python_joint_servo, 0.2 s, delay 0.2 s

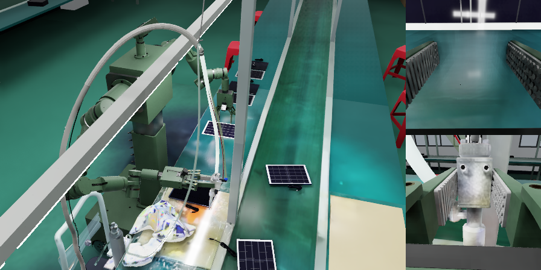R joints 130 -27 -12 119 -69 -70 -55, 484 -364 191, 99 17 0, 17 -99 0, 31. L joints -105 -61 139 -133 -32 122 22, 313 407 6, -1 11 -99, -100 -7 0, 68. Camera 865 -1539 1277, -28 78 -56, 94 34 0
right.servo_j([2.269, -0.465, -0.217, 2.071, -1.202, -1.217, -0.953])
right.gripper.move(0.031)
left.servo_j([-1.839, -1.064, 2.419, -2.317, -0.553, 2.135, 0.391])
left.gripper.move(0.068)

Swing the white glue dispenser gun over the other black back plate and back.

right.servo_j([2.249, -0.474, -0.224, 2.096, -1.208, -1.245, -0.978])
right.gripper.move(0.022)
left.servo_j([-1.866, -1.080, 2.423, -2.327, -0.574, 2.175, 0.371])
left.gripper.move(0.085)
